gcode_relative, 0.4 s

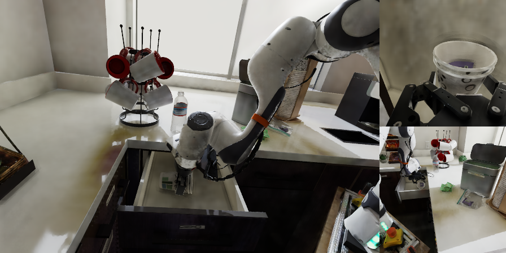R 563 258 -130, 32 -18 -93, -65 68 -35, 89. Camera 172 682 369, 60 -69 -41, -71 -69 12

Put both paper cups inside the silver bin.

G91 G1 X-0.5 Y0.3 Z-0.3 A0.2 B0.1 C0.0 S88.2
